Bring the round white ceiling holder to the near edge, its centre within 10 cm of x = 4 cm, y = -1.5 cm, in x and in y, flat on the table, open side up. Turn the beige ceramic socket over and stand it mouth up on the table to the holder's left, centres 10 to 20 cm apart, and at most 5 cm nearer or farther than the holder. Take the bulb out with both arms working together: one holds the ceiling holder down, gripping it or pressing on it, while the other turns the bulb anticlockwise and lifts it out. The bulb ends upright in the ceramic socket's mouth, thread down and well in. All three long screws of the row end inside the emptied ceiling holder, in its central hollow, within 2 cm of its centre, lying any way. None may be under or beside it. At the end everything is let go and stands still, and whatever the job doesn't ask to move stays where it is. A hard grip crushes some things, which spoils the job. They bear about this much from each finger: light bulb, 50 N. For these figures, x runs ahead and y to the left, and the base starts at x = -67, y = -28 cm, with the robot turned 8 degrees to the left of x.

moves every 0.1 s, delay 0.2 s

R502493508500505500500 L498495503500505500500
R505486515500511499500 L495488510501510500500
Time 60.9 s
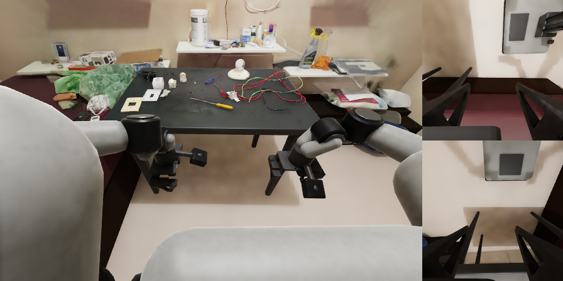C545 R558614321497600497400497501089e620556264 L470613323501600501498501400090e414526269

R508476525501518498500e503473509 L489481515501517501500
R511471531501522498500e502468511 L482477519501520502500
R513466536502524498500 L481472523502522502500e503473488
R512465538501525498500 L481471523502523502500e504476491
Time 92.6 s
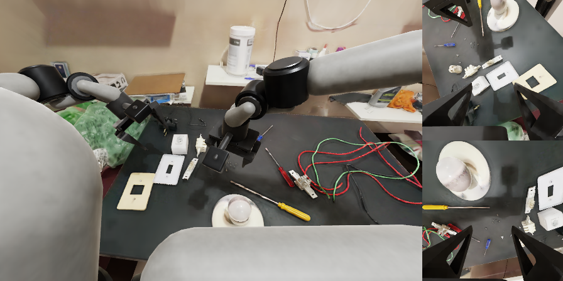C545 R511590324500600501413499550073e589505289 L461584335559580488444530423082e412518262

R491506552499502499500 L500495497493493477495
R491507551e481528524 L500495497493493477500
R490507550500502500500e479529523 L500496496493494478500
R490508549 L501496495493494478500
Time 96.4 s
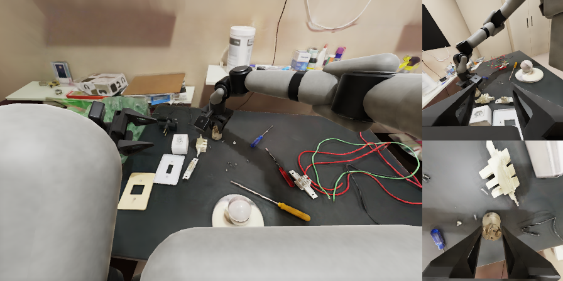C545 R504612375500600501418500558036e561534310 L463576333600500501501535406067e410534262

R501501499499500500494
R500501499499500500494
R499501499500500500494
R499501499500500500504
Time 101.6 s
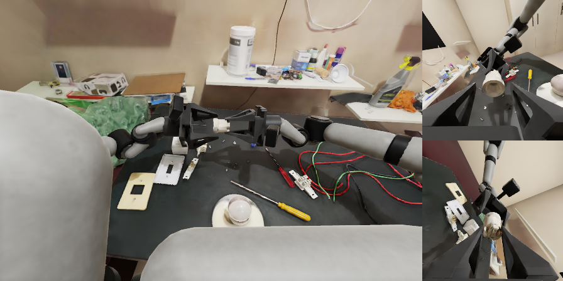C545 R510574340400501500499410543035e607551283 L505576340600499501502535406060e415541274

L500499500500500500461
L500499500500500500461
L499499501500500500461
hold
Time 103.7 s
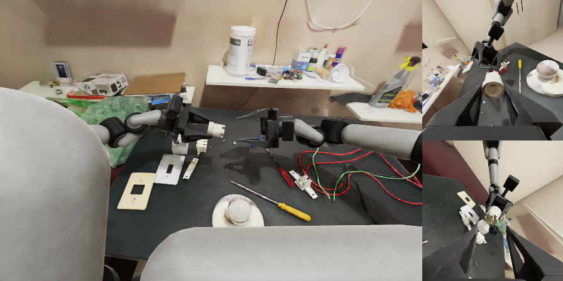C545 R519575335400508497492423563056e611541278 L501578336597518488480544412040e415536274

R516524463478500491508 L489509479515513519490
R517523464478500492510 L491507477514514519490
R517524463477500492507 L490508477514514519490
R516525462477500492510 L489510476514514519490
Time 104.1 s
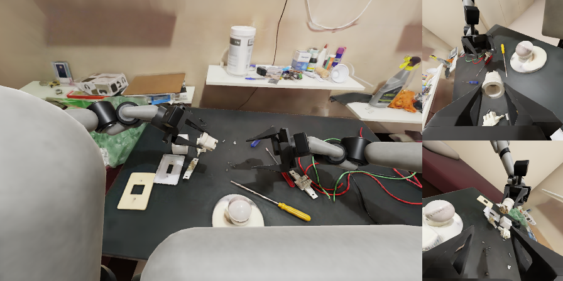C545 R526585321402518493484447584070e614533270 L495582329586547478453551428040e414529272

R516524462477500492507 L490510476513513519490
R515522465478500492509 L489510477513513519490
R514520468480500493506 L489510478514513520490
R511515475485500495506 L488510478514513520490
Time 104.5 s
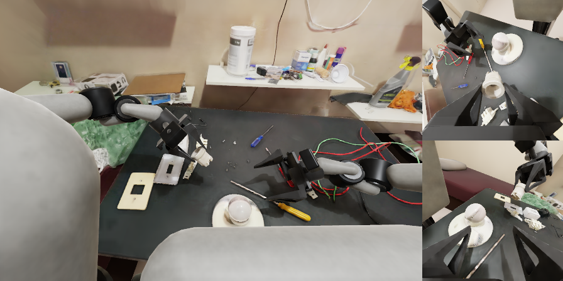C545 R532595306404525485479478595082e616529264 L492586320565571474428547449040e414522268

R508512480488500496500 L489509478513513519490
R504507489493501498500 L489509479513513519490
R502503495497501499500 L489510479514513519490
L489510481514513519490
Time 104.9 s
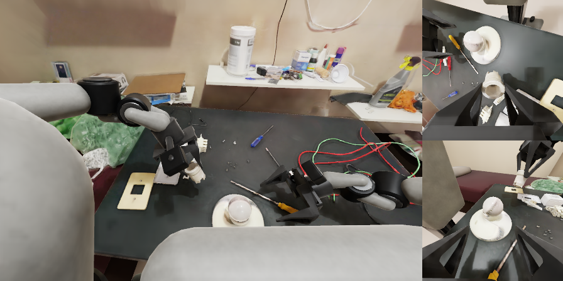C545 R535600298406528480478498598088e617526260 L488591311539590479410533472040e414516263

R500501498 L489511483513512519490
R500501498 L491512486512511517490
R500501498 L494513488511510515490
L495521491507506509490e505497501
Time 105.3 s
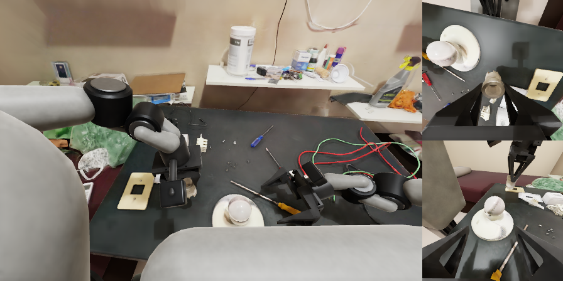C545 R536600297406528479478499598088e617526259 L484596304511599491401511493040e414513259

L496528491502502503490e505499504
L499528499
L499527505
L501518501
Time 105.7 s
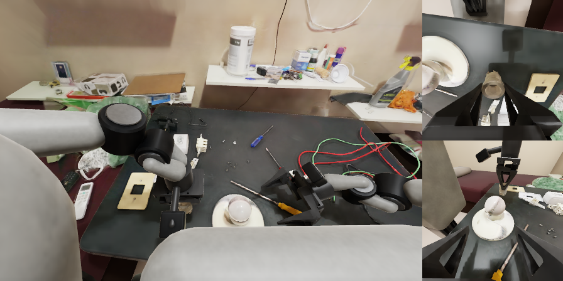C545 R536601297406529479478499598088e617526259 L481604299500600497400500501040e415513259

L502509497
L502501501
L501500502
hold
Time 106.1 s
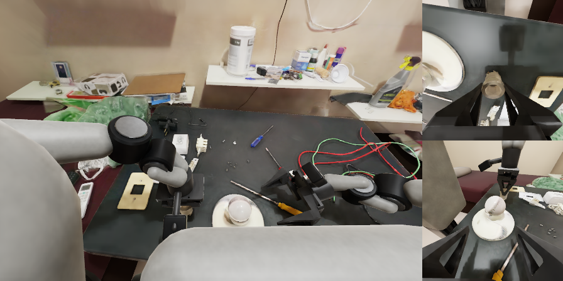C545 R536601297406529479478500598088e617526259 L481610299500600498400500500040e415516262

hold
L500503501
L500505501
L500506500
L500506499
L500507498e504496504
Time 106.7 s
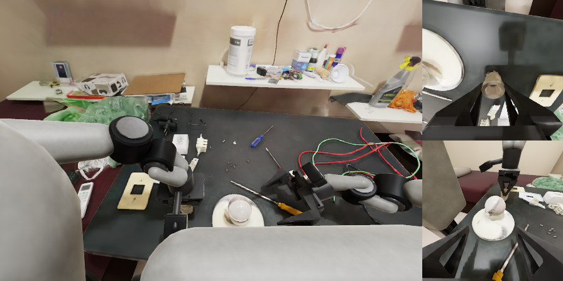C545 R536601297406529479478500598088e617526259 L482611300500600499400500501040e416516262

L500507499e505494505
L500504503
L500504503
L500505498
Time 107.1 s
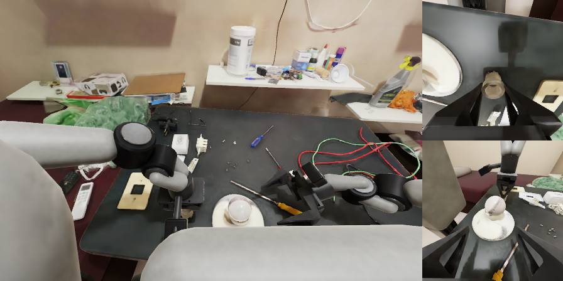C545 R536601297406529479478500598088e617526259 L482614299500600498400500501040e416516264

L500500500
L500500500
hold
hold
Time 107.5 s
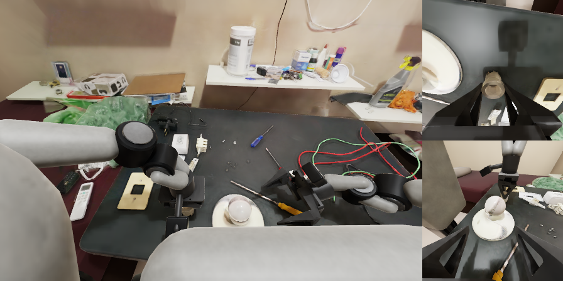C545 R536601297406529479478500598088e617526259 L482614300501600499400501501040e417516265

hold
hold
L499501499500500500523
L499501499500500500523
L499500499500500500521
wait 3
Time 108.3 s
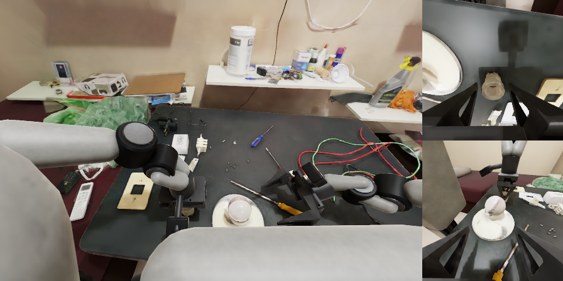C545 R536601297406529479478500598088e617526259 L482614300501600499400501501061e417516265

hold
L501489500500506500500
L501478500500512500500
L501462502501518500505
L500453503501521500505
R491503499 L506454501501524500507
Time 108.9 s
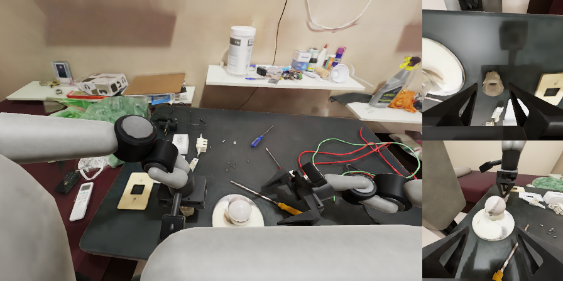C545 R536601297406529479478500598088e617526259 L482610299500600498401500512062e417513264

R481506497 L512459498501526500500e512479504
R471509494 L525470494500527499506e516485517
R465509493 L534478494500527499500
R470510494 L543491490499526500505
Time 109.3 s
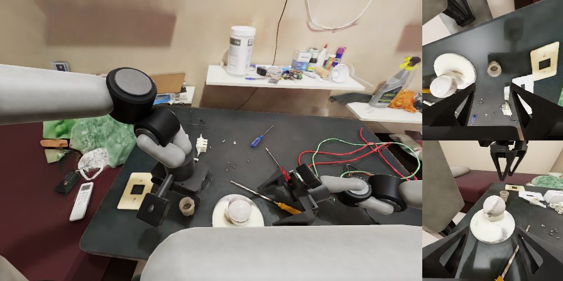C545 R532603296406529481480501598088e617527261 L484593300499600499410500544070e420507264

R477510495 L549497487499527500500
R487513497 L550500487500526500505
R493515498 L548500488500525500500
R496510499 L538500491500520500500
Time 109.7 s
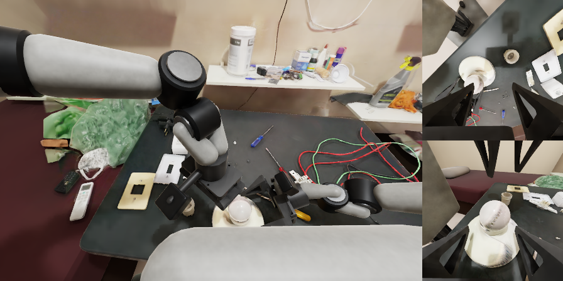C545 R521606294406528480479500598088e616533265 L501590297500600499431501573075e429506279

R499505501 L531500491500516500500
L516500495500509500500
L506499499500504500500
hold
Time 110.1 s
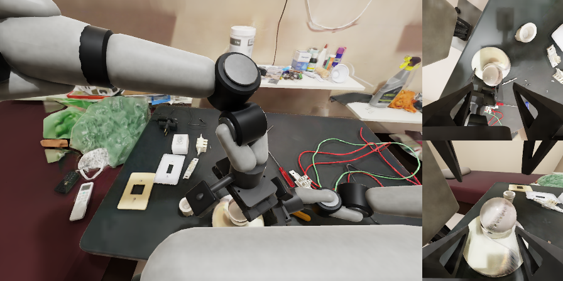C545 R520609293406528479479501598088e615536266 L515590294500600499451500587078e440509291

hold
hold
hold
hold
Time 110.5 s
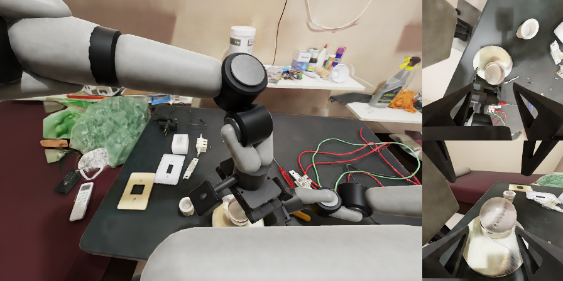C545 R520609293406528479478501598088e615537267 L516590293499600499453501588078e442509292

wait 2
R502500502
R503501503
R504502503
R503502502
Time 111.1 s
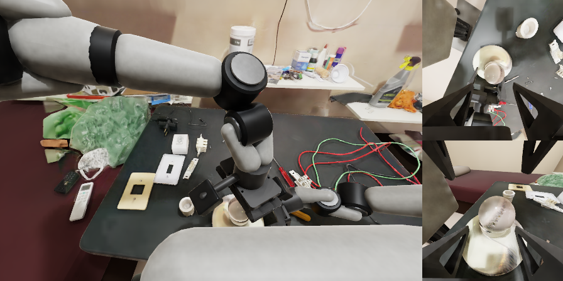C545 R520610294406528480479500598088e615537267 L516590294500600499453500589078e441509292

R501502500
R500503498
R499501498
R500502498
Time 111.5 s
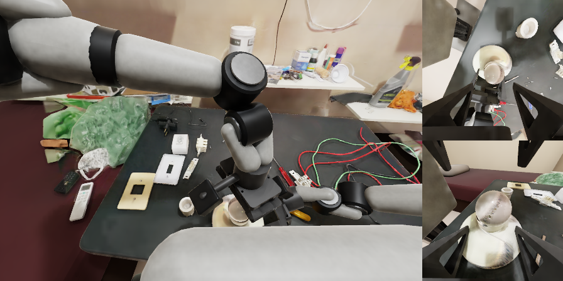C545 R521611295406529480479500598088e615537267 L516590294500600499454500589078e441509292

R500502499
R500503499
R500503498
R501503498
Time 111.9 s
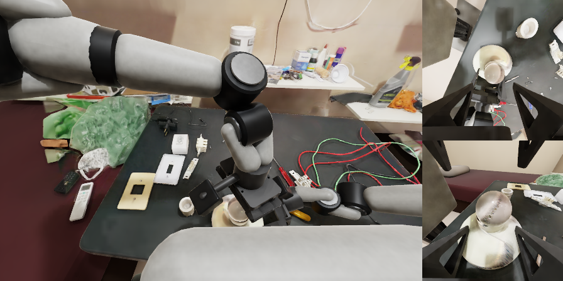C545 R521611295406528480479499598088e615538267 L516590294500600499453500589078e441509292

R501503498
R501504498
R501504498
R501504498
R502504498
R502505498
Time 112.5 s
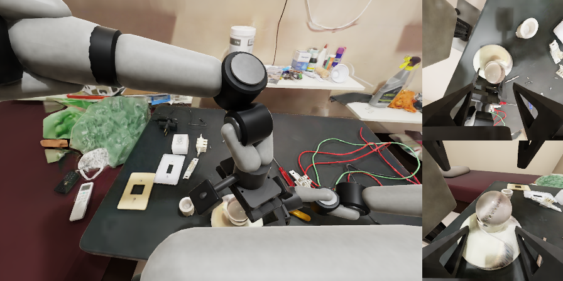C545 R521611295406527480479499598088e615538268 L516590294500600499453500589078e442510293

R502505498 L501511502
R502505498 L502522505
R502505498 L502529505
R502505498 L501530500
R502505499 L502525499
R502505498 L501521500
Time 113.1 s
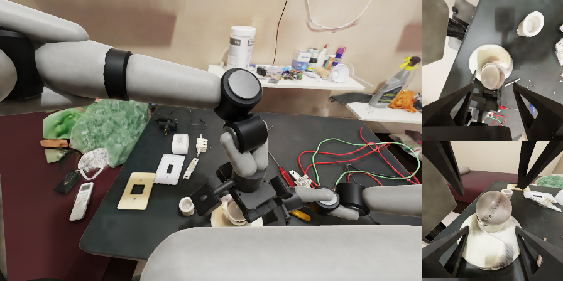C545 R521611295406527480479499598088e615538268 L516597295499600499454501589078e442515295

R502505498 L501514500
R502505499 L501510500
R502506498 L501505500501500500493
R502506498 L500503499501500500493
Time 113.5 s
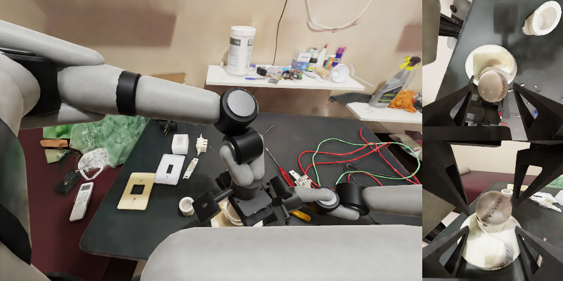C545 R521611295406527480479499598088e615539268 L516604295499600498454501589078e442521297

R502506498 L500502500500500500486
R503506498 L500502499500500500486
R503506498 L500502499500500500486
R503506498 L500501499500500500486
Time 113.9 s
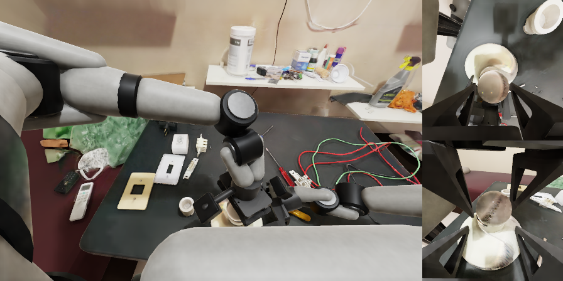C545 R520611295406527480479499598088e615539268 L516604295500600499453501588062e442522297

R503505498 L500501499500500500493
R503506498 L500501499500500500486
R503506498 L500501500501500500493
R503506498 L500501499501500500493
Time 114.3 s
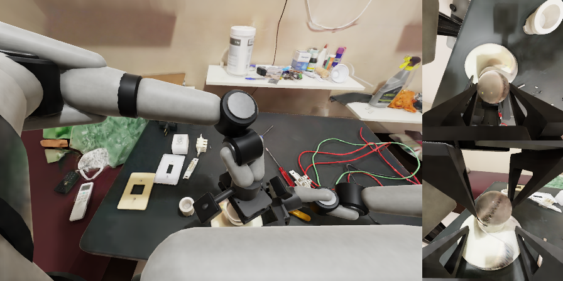C545 R520611295406526480479499598088e615539268 L516604295500600499453501588057e442522297

R503506498 L500501500500500500493
R503506498
R503506498
R503506498
R503506498
R503506498
R503506498
R503506498
R503507498 L499501500501495500490
R503507498 L499501500500490500490
R503506498 L500501499500483500490
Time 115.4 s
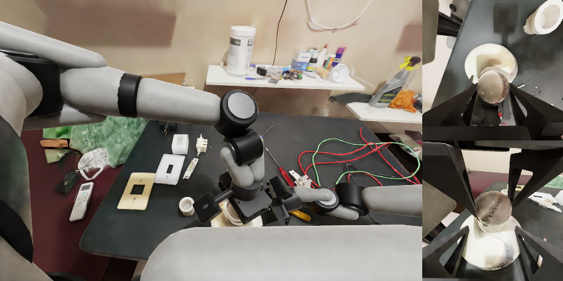C545 R520611295406526480479499598088e615539268 L516604295500600499453501588057e442521297

R503506498 L499501498500480500490
R503506498 L499502500500479500490
R503506498 L499501499499478500490
R503506498 L499501498499478500490
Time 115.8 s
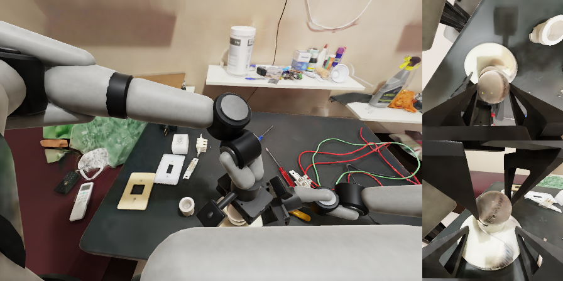C545 R520611295406526480479499598088e615539268 L516604295500600500435500576057e439519295

R503506498 L499501498499478500490
R503506498 L499501498499478500490
R503506498 L499501498500479500490
R503506498 L499501497500479499490
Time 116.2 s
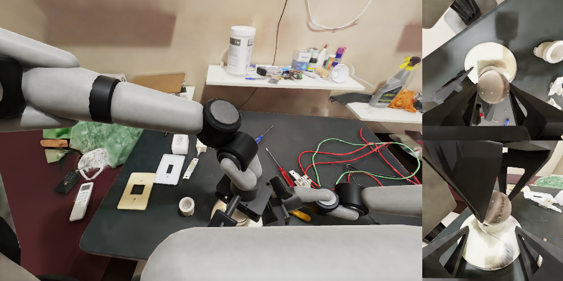C545 R520611295406526480479499598088e615539268 L515604295499600500416499554057e436518292

R503506498 L499501497499479499490
R503506498 L499501497498478499490e498491494
R503506498 L499501497498478500490e500490495
R503506498 L500501497499479500490
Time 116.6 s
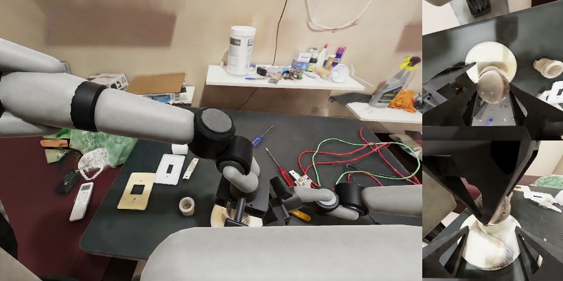C545 R520611295406526480479499598088e615539268 L515604295500600501404499527057e433517289

R503505498 L500501497499480499490
R503505498 L500500497499480499490
R503505498 L501500496499479499490e502494498
R502505499 L501500496499479499490e505492500
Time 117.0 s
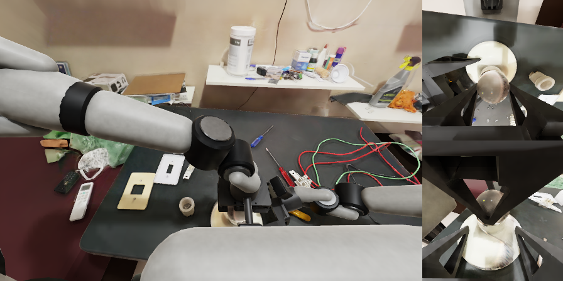C545 R520611295406526480479499598088e615539268 L515604294499600500400499499057e433515288

R502505499 L501499496499480499490
R503505498 L501499496499480499490
R503505498 L502499496499480499490
R503505498 L502499496499480499490e508499506
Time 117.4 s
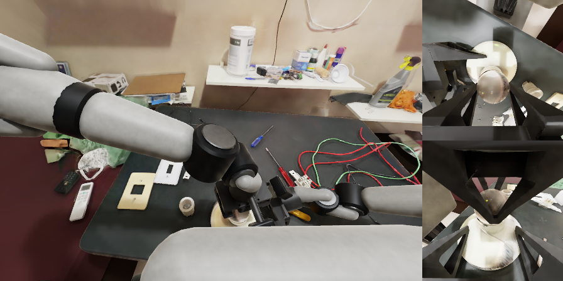C545 R520611295406526480479499598088e615539268 L515604294500600500405500469057e434514288

R502505499 L502498496499480499490e510498507
R502505499 L502498495500481500490
R503505498 L502498496500481500490
R503505498 L503495497499488499490
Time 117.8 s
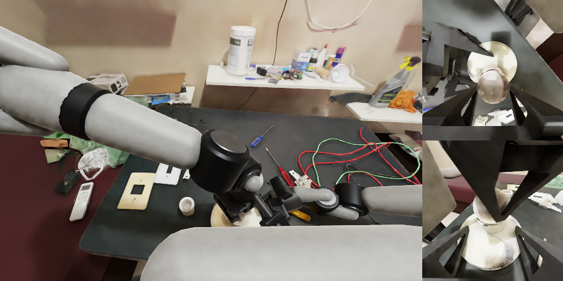C545 R520611295406526480479499598088e615539268 L515603293500600500418500443057e437514290

R503505498 L502493497498496499490
R502505498 L502494497e502489497
R502505499 L502495498e503489498
R503506498 L502497498
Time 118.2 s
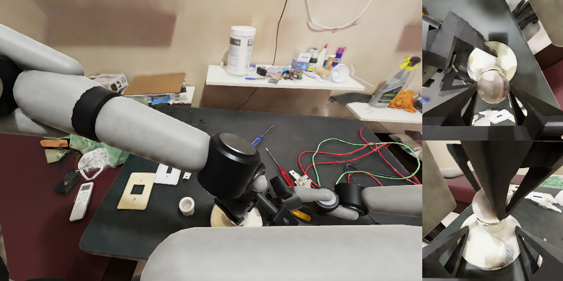C545 R520611295406526480479499598089e615539268 L515603293500600499428499431057e438516292

R503506498 L502498500
R503506498 L502498499
R503506498 L502498499
R503507498 L502498499
R503507498 L502499499
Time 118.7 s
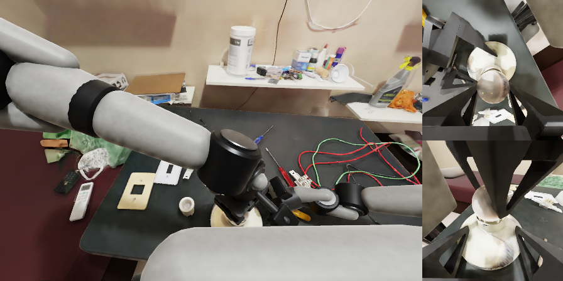C545 R520611295406526479478499598089e615539268 L515602292500600499428499431057e438514291

R503507498
R503507498
R503506498
R503506498
R503506498
R503506498 L498489501
R503506498 L496479503
R503506499 L493471504501502500490
R503506498 L486473507501501502490e493458466
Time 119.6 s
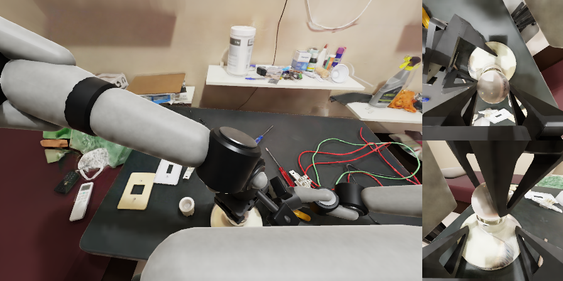C545 R520611295406526479478499598089e615539268 L515600292501600499427500432057e438512289

R503507498 L471481513502507501490
R503507499 L458491518504514500490
R503507498 L441501520502515502490
R503507498 L438502521502516503490e480489439
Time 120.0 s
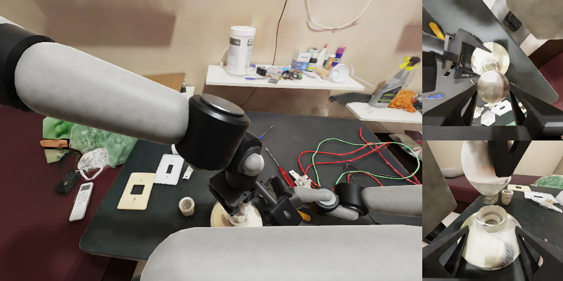C545 R520611295406526479478499598089e615539268 L511591292503600498418501443057e433500276

R503507498 L439502523503516503490e489491449
R503507499 L445501521504516502490
R504507499 L463508517503513501490
R504507499 L475518510502509501490
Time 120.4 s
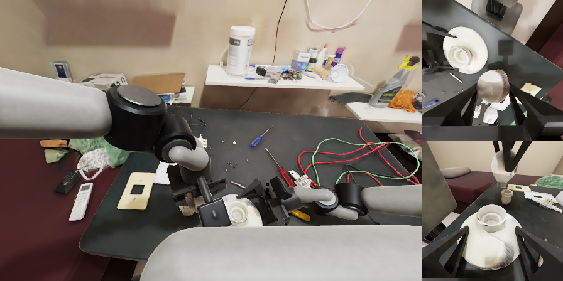C545 R520611295406526479478499598089e615539268 L489592296501600496405500468057e425497255

R504507498 L489513506501505501490
R503507498 L493507503
R504507499 L495502505
R503507499 L494502505
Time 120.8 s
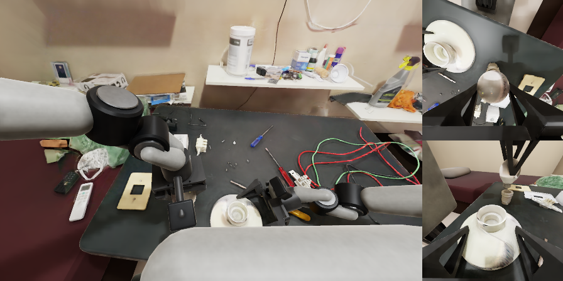C545 R520611295406526479478499598089e615539268 L482596299501600498402501480057e423498253

R503507498 L495502505
R504507498 L495501505
R504507498 L496501504
R504507499 L497501502
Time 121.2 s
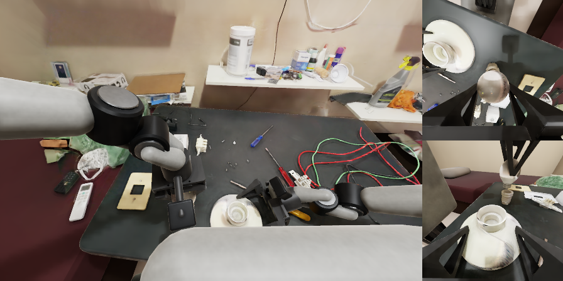C545 R520611295406526479478499598089e615539268 L482596299501600498402501480057e423498253

R504507499 L498500502
R504507498
R504506498
R504506498
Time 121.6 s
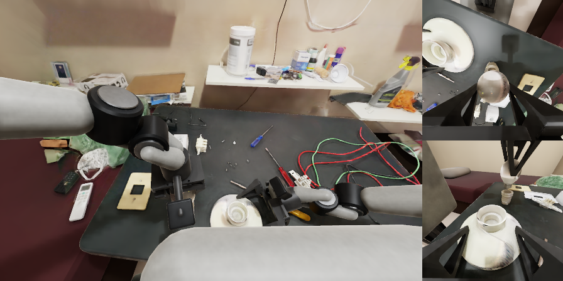C545 R520611295406526479478499598089e615539268 L481596299501600498402500480057e423498253

R503506499
R503506499 L499502501
R503506498 L498504502498500500490
R504506498 L499505503
R504506499 L501503502
R503506499 L503503500
R503506498 L502504500
R503506498 L501505501
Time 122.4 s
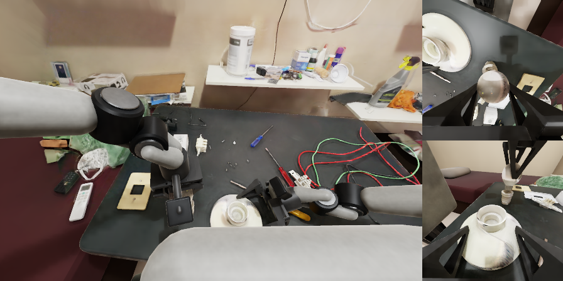C545 R520611295406526479478499598089e615539268 L480598300500600497402499479057e423499255

R504506499 L501504501
R503506499 L502504501
R503506498 L502505500e505497505
R504506498 L501507499e505497505
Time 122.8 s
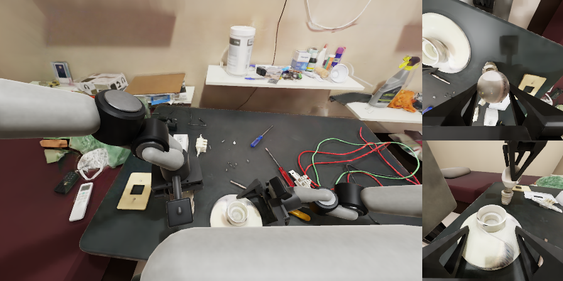C545 R520611295406526479478499598089e615539268 L480599301500600497402499480057e423499256

R504506498 L501503500
R503506499 L503502502
R503506498 L502503503
R503506498 L501505502
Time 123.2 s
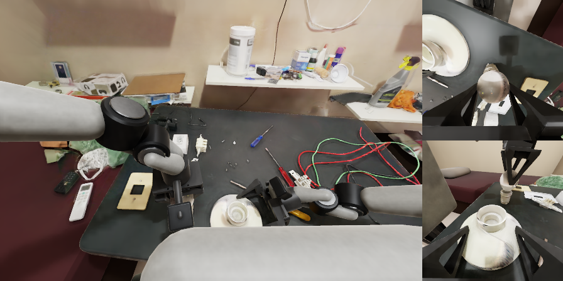C545 R520611295406526479478499598089e615539268 L480602300500600495402499480057e424499258

R503506498 L501504501
R503506499 L501505499
R503506498 L501505500
R504506498 L501507499
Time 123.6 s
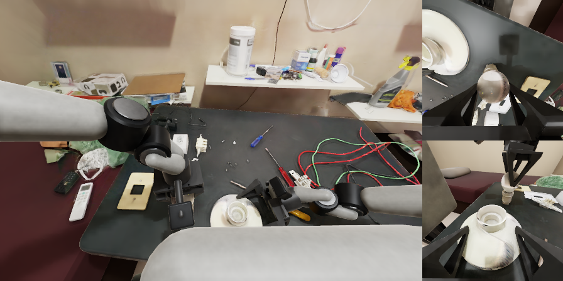C545 R520611295406526479478499598089e615539268 L480603301500600497402499480057e425499259

R504506498 L501505500
R503506499 L501505499
R503506499 L501505500
R503506498 L501507499
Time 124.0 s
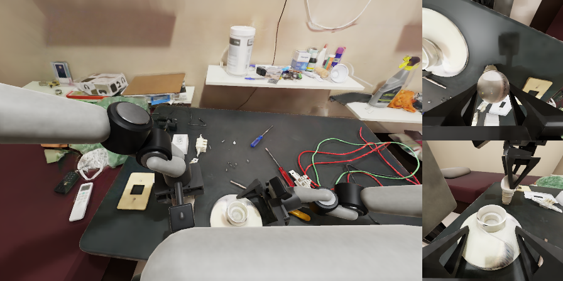C545 R520611295406526479478499598089e615539268 L480605301500600497402499480057e425500261

R504506498 L501505499
R503506498 L501506499
R503506498 L500500500
R503506498
